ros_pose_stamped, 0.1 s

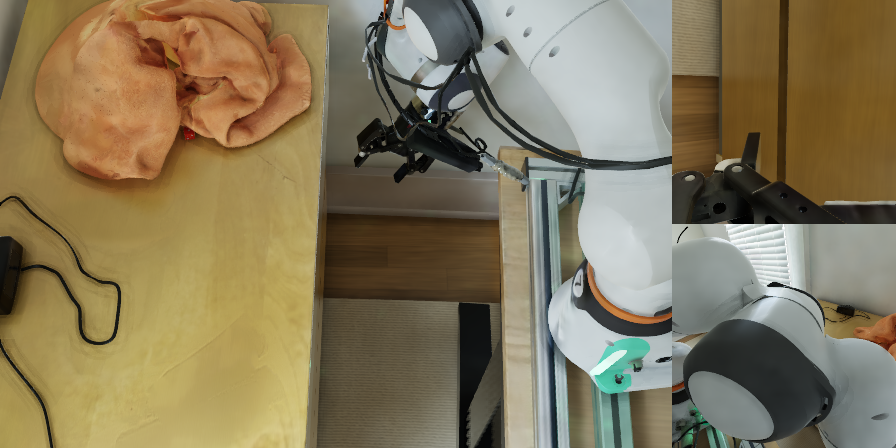R 306 -402 -296, 52 30 -80, 83 6 56, 88. Camera 308 432 1033, 4 -48 -88, -100 -9 0
pose: {position: {x: 0.3056, y: -0.4018, z: -0.2960}, orientation: {x: 0.619, y: 0.719, z: 0.298, w: 0.105}}
gripper: {position: 0.0878}

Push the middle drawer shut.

finished: true
